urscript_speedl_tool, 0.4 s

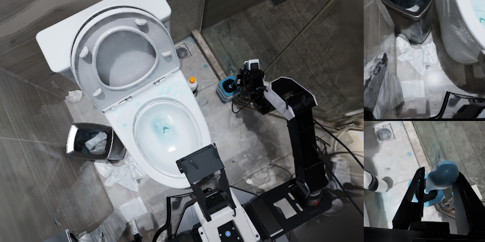R 280 937 396, -5 59 80, 100 0 7, 28. L -209 783 -219, -34 57 75, 91 1 41, 101. Camera 1352, 0 98 18, 100 0 0

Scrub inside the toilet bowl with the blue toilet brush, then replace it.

speedl(in_tool([0.120, -0.001, -0.087, 0.00, 0.01, 0.00]), a=5) # right
rq_move(255) # right
speedl(in_tool([0.000, 0.000, 0.000, 0.00, 0.00, 0.00]), a=5) # left
rq_move(0) # left
